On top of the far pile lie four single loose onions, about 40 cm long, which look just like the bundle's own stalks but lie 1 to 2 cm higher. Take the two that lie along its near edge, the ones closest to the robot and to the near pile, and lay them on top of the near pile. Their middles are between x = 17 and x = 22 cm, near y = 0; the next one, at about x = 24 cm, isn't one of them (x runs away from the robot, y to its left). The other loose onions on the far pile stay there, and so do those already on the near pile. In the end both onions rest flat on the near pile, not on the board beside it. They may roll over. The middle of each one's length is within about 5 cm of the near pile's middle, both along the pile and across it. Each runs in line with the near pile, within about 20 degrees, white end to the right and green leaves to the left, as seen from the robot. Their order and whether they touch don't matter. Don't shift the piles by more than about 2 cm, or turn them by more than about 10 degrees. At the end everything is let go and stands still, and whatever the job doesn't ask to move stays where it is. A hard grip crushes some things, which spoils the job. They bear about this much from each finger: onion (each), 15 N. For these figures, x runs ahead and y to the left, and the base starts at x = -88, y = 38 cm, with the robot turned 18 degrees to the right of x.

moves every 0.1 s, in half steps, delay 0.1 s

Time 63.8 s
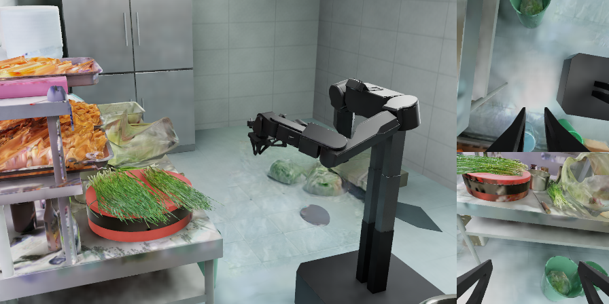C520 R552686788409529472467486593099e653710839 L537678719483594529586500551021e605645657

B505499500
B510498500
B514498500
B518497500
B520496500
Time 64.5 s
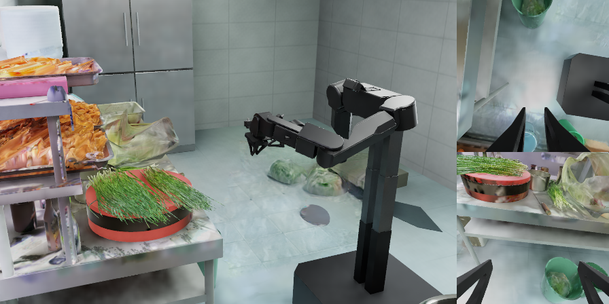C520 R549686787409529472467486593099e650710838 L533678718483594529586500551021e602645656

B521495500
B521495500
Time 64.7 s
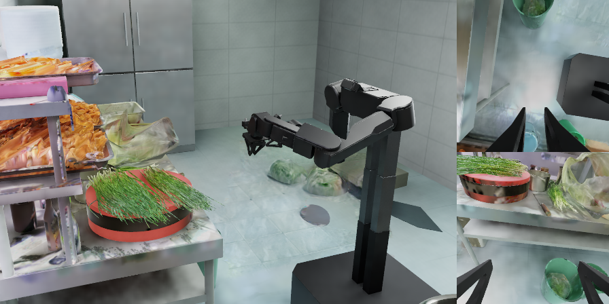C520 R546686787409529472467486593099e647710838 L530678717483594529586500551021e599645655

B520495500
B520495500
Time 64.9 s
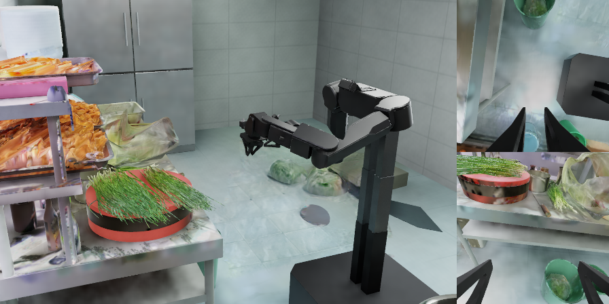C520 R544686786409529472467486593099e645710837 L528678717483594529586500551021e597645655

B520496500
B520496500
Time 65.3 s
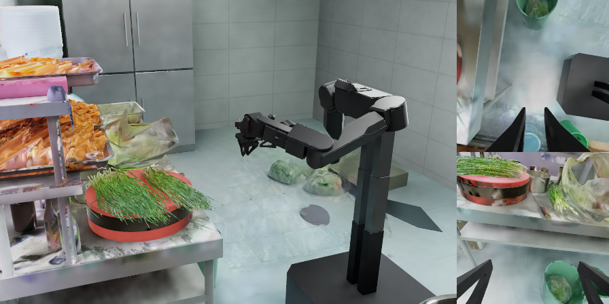C520 R539686785409529472467486593099e640710836 L523678716483594529586500551021e592645654

B521495500
B521495500
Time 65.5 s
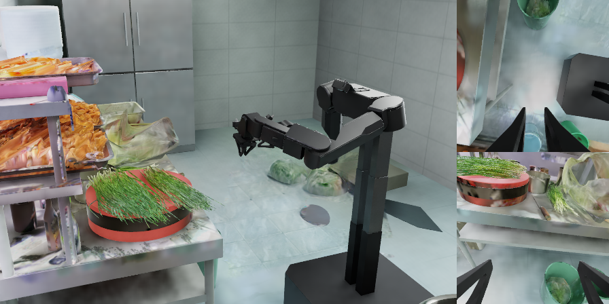C520 R536686785409529472467486593099e637710836 L521678715483594529586500551021e589645653

B521495500
B520495500
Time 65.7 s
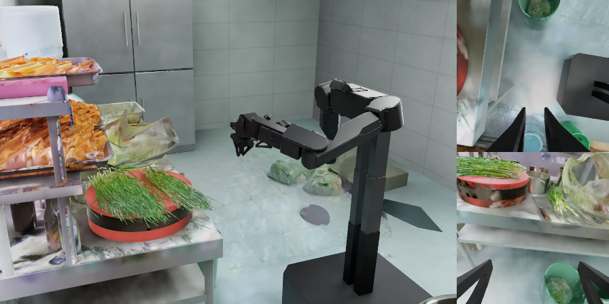C520 R534686785409529472467486593099e636710835 L519678715483594529586500551021e587645653

B520495500
B520495500
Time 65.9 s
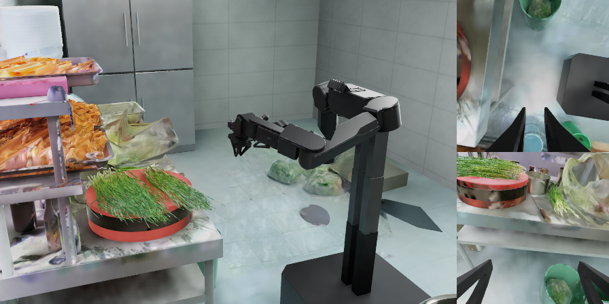C520 R532686784409529472467486593099e633710835 L516678714483594529586500551021e585645652

B520496500
B521496500
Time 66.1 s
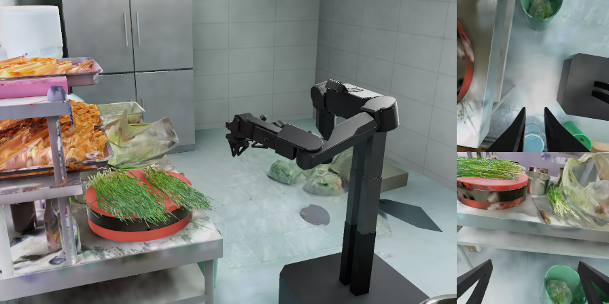C520 R529686784409529472467486593099e630710834 L513678714483594529586500551021e582645652

B521496500
B521495500
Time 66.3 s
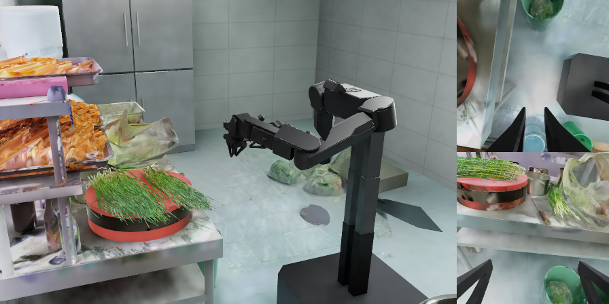C520 R526686783409529472467486593099e628710834 L511678713483594529586500551021e579645651

B521495500
B521495500
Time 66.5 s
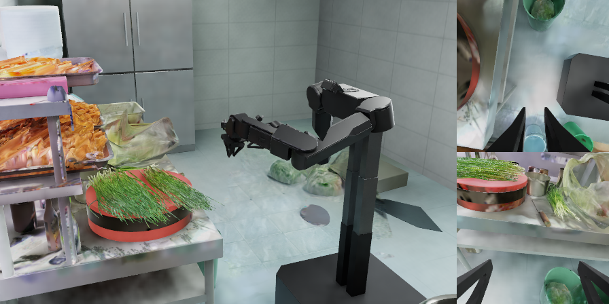C520 R524686782409529472467486593099e625710833 L508678713483594529586500551021e577645651

B520495500
B520495500
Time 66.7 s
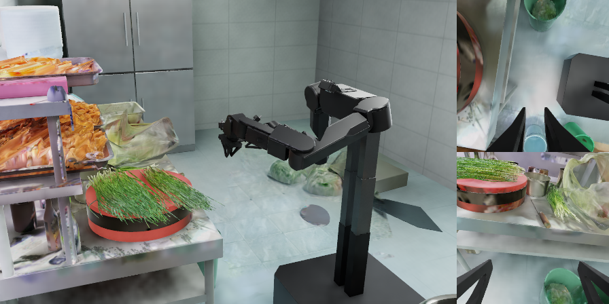C520 R521686782409529472467486593099e623710833 L506678712483594529586500551021e574645650

B520496500
B520496500
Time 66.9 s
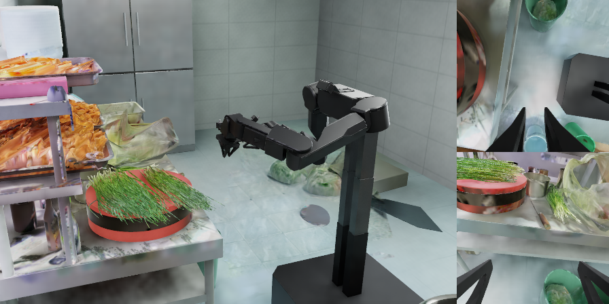C520 R519686782409529472467486593099e620710832 L503678712483594529586500551021e572645650

B521496500
B521495500
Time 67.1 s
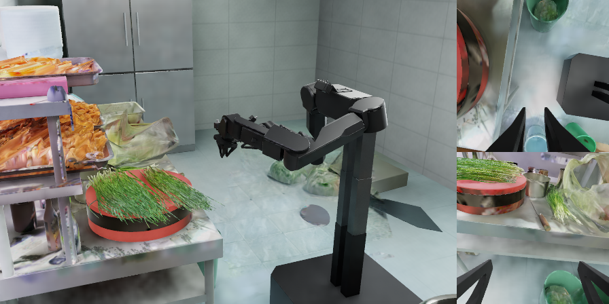C520 R517686781409529472467486593099e618710832 L501678711483594529586500551021e570645649

B521495500
B521495500
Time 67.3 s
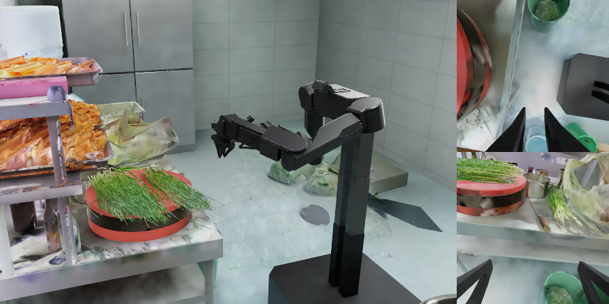C520 R514686780409529472467486593099e615710831 L498678711483594529586500551021e567645649

B521495500
B520495500
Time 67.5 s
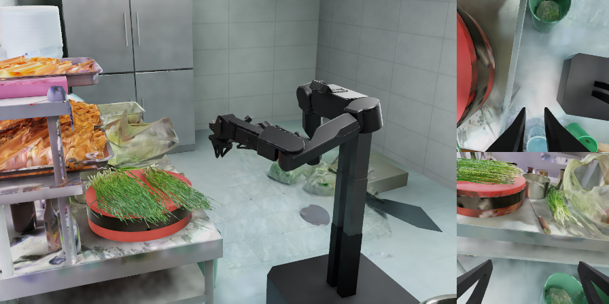C520 R512686780409529472467486593099e613710831 L496678710483594529586500551021e565645648

B520495500
B520495500
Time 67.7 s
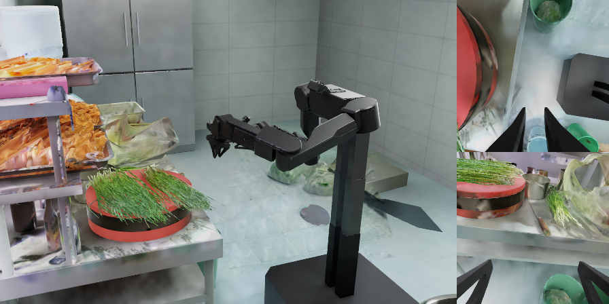C520 R509686780409529472467486593099e610710830 L493678710483594529586500551021e562645648

B520496500
B521496500
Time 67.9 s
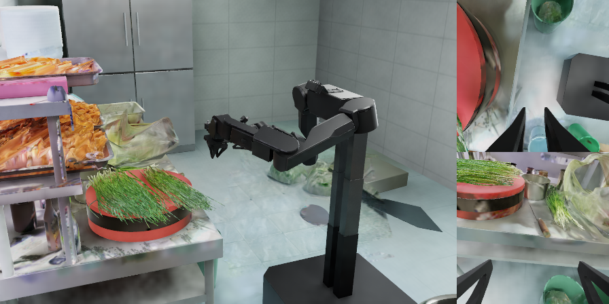C520 R507686779409529472467486593099e608710830 L491678709483594529586500551021e560645647

B521496500
B521495500
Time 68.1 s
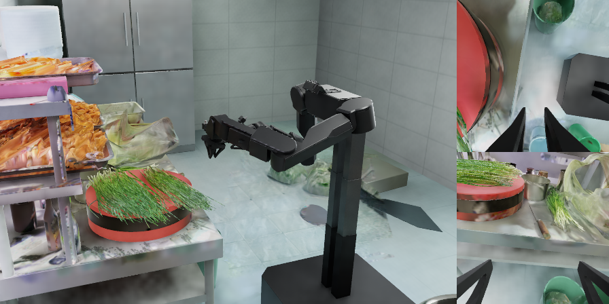C520 R504686779409529472467486593099e605710829 L489678709483594529586500551021e557645647

B521495500
B520495500
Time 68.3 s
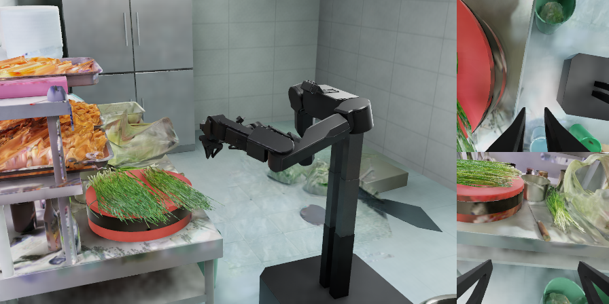C520 R502686778409529472467486593099e603710829 L486678708483594529586500551021e555645646

B520495500
B520495500
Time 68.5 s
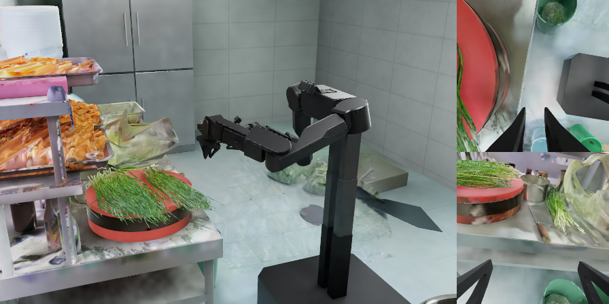C520 R499686778409529472467486593099e600710828 L483678708483594529586500551021e552645646

B520495500
B521496500
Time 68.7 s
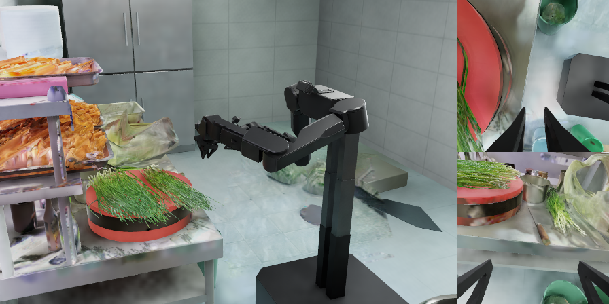C520 R497686777409529472467486593099e599710828 L482678707483594529586500551021e550645645

B521496500
B521496500
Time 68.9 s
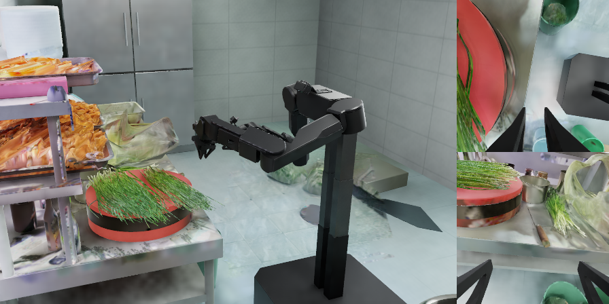C520 R494686777409529472467486593099e595710827 L479678707483594529586500551021e547645645

B521495500
B520495500
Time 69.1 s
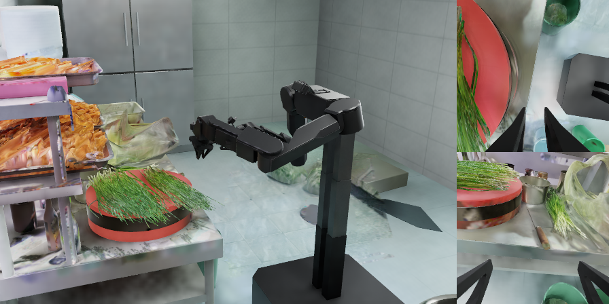C520 R492686776409529472467486593099e593710827 L476678706483594529586500551021e545645644

B520495500
B520495500
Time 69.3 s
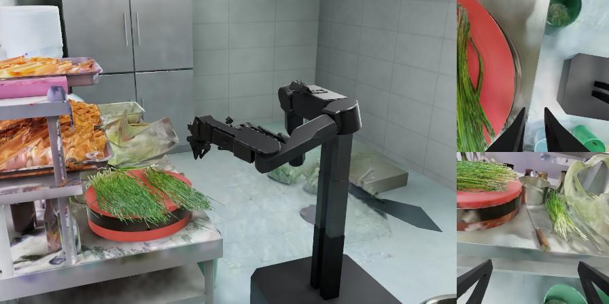C520 R489686776409529472467486593099e590710826 L474678706483594529586500551021e542645644

B521495500
B521495500
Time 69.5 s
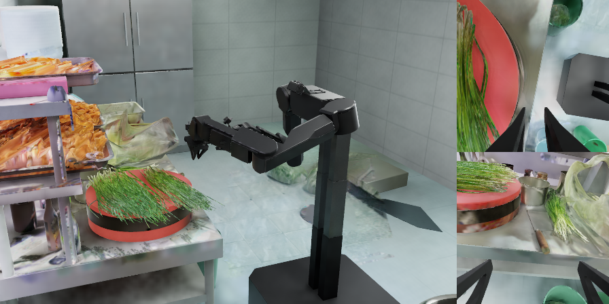C520 R487686775409529472467486593099e588710826 L471678705483594529586500551021e540645643

B521495500
B521496500
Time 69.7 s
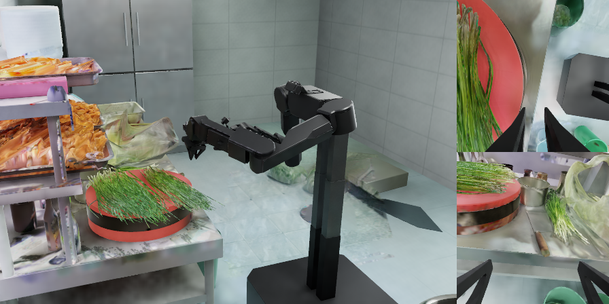C520 R484686775409529472467486593099e586710825 L469678705483594529586500551021e537645643

B521496500
B520496500
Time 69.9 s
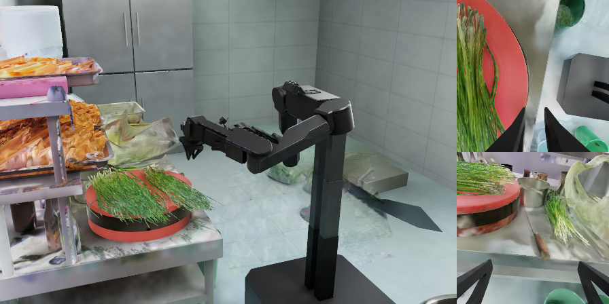C520 R482686774409529472467486593099e583710825 L466678704483594529586500551021e535645642

B520495500
B520495500
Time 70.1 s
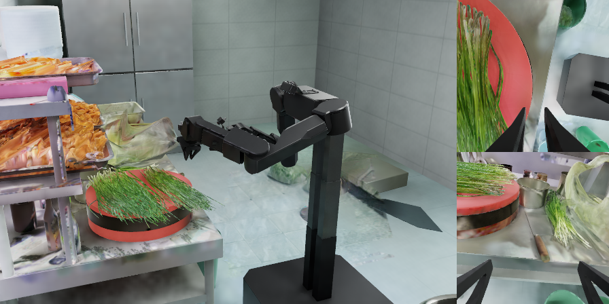C520 R479686773409529472467486593099e581710824 L464678704483594529586500551021e532645642

B520495500
B521495500
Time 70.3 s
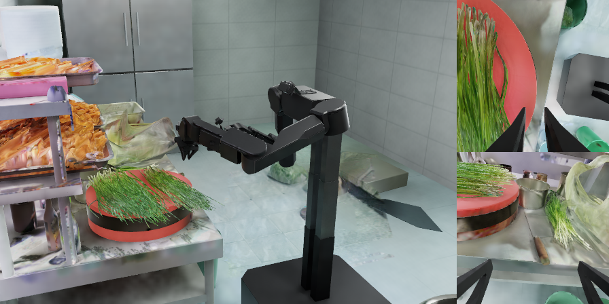C520 R477686773409529472467486593099e578710824 L461678703483594529586500551021e530645641

B521495500
B521495500
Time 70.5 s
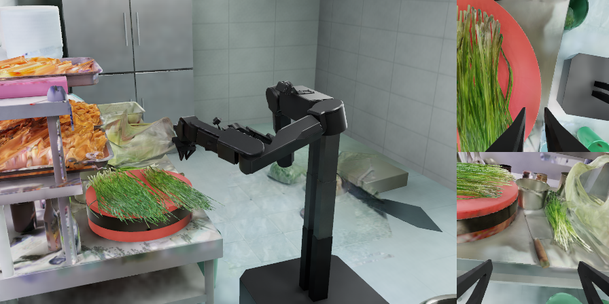C520 R475686773409529472467486593099e576710823 L459678703483594529586500551021e528645641

B521495500
B521496500
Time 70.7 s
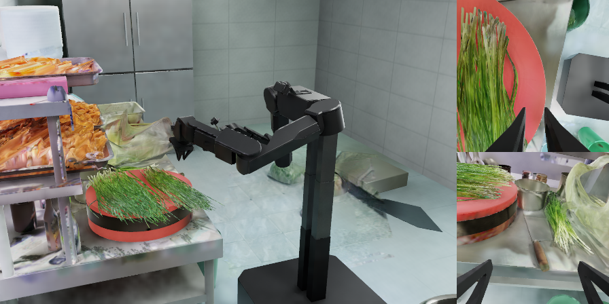C520 R472686772409529472467486593099e573710823 L456678702483594529586500551021e525645640

B520496500
B520496500
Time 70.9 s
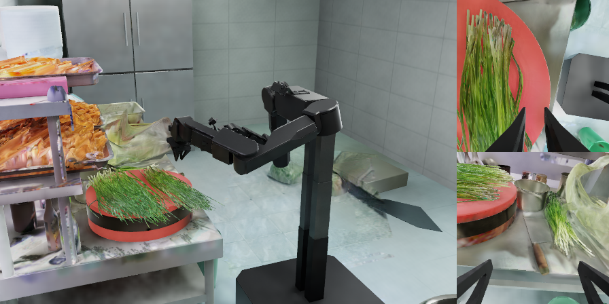C520 R470686772409529472467486593099e571710822 L454678702483594529586500551021e523645640

B520495500
B520495500
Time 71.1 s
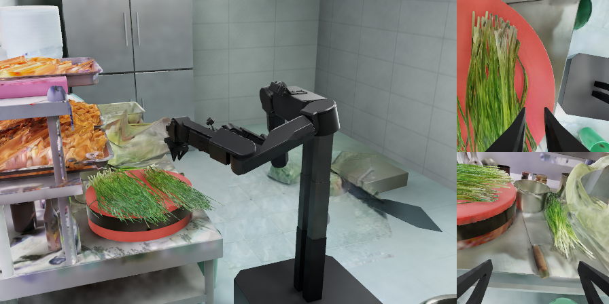C520 R467686771409529472467486593099e568710822 L451678701483594529586500551021e520645639

B521495500
B521495500
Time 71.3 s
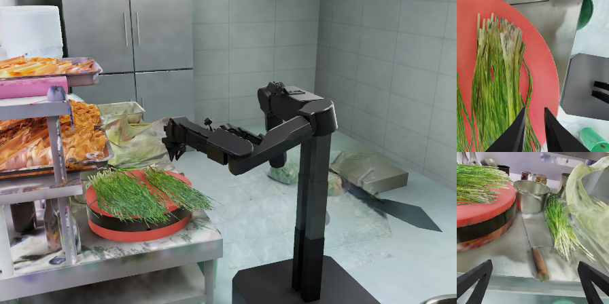C520 R465686771409529472467486593099e567710821 L450678701483594529586500551021e518645639

B521495500
B521495500
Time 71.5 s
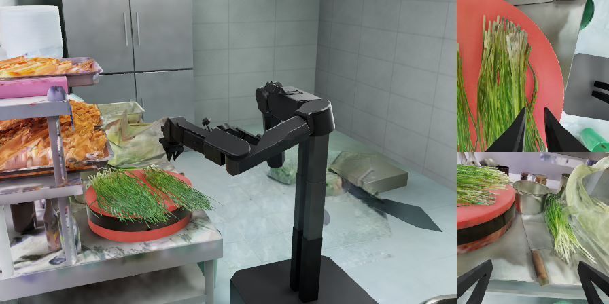C520 R462686770409529472467486593099e563710821 L447678700483594529586500551021e515645638

B521495500
B520496500
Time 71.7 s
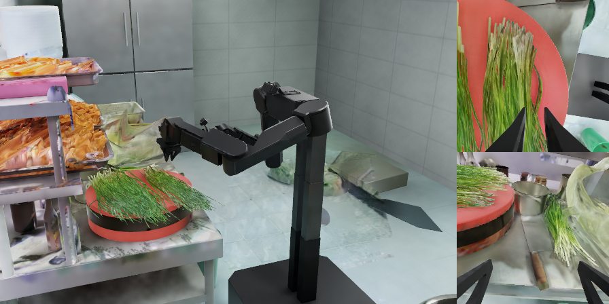C520 R460686770409529472467486593099e561710820 L445678700483594529586500551021e513645638

B520496500
B520496500
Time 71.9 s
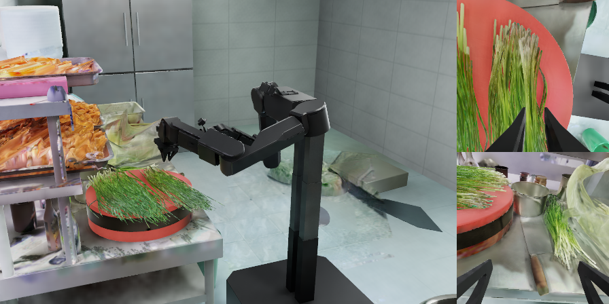C520 R457686769409529472467486593099e558710820 L441678699483594529586500551021e510645637

B520495500
B521495500
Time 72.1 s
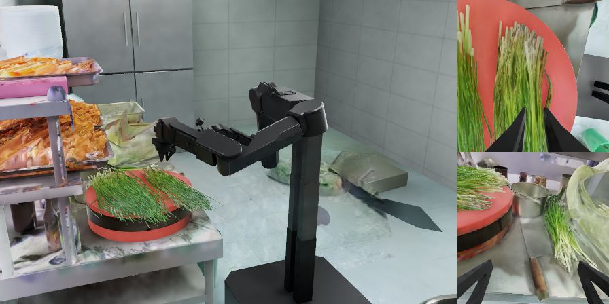C520 R455686769409529472467486593099e556710819 L439678699483594529586500551021e508645637

B521495500
B521495500
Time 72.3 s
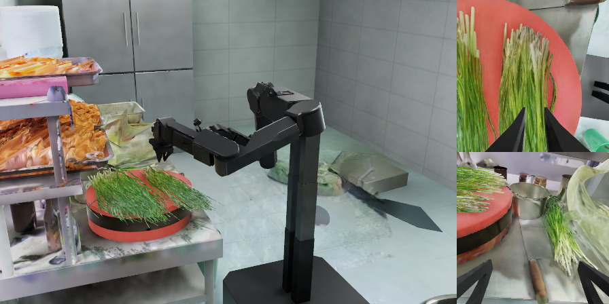C520 R452686768409529472467486593099e554710819 L437678698483594529586500551021e505645636

B521495500
B521495500
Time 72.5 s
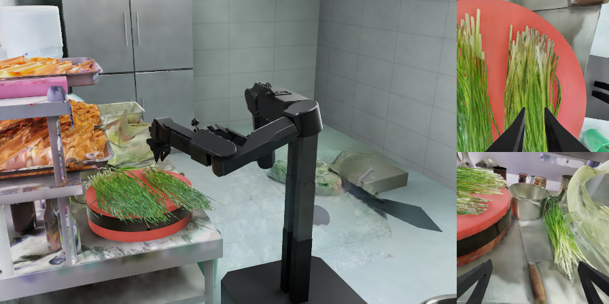C520 R450686768409529472467486593099e551710818 L434678698483594529586500551021e503645636

B520496500
B520496500
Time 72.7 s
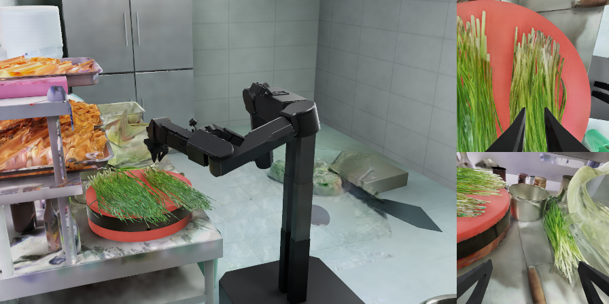C520 R447686767409529472467486593099e548710818 L432678697483594529586500551021e500645635

B520496500
B520495500
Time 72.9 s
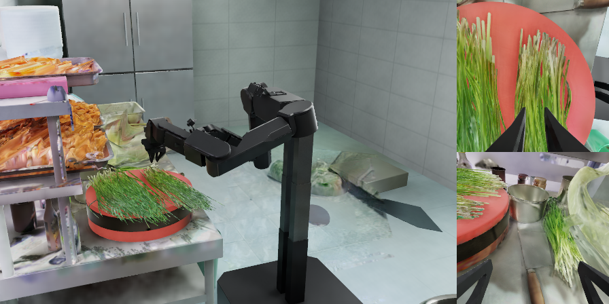C520 R445686767409529472467486593099e546710817 L429678697483594529586500551021e498645635

B521495500
B521495500
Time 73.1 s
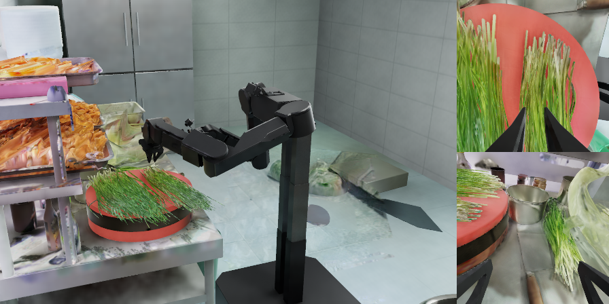C520 R443686766409529472467486593099e544710817 L427678696483594529586500551021e495645634

B521495500
B521495500
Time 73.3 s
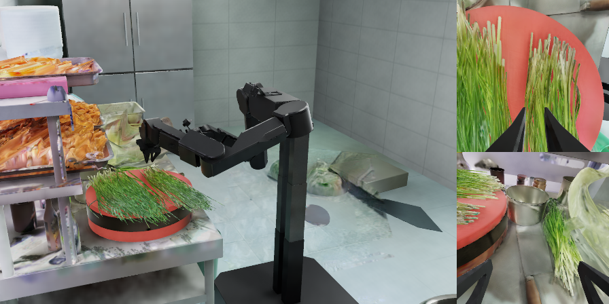C520 R441686766409529472467486593099e542710816 L425678696483594529586500551021e494645634

B521495500
B520495500
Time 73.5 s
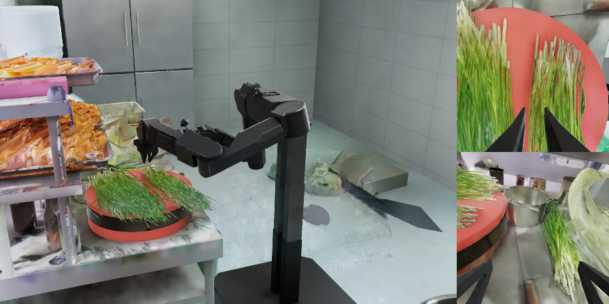C520 R437686765409529472467486593099e539710816 L422678695483594529586500551021e490645633

B520496500
B520496500
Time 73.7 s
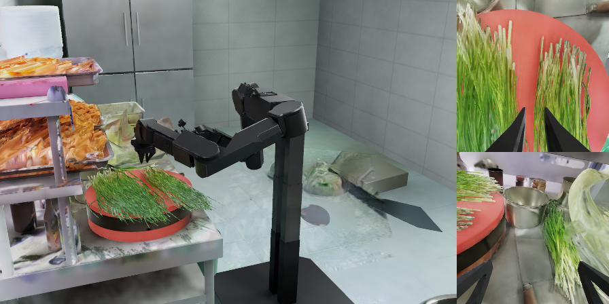C520 R435686765409529472467486593099e536710815 L419678695483594529586500551021e488645633

B520496500
B521495501
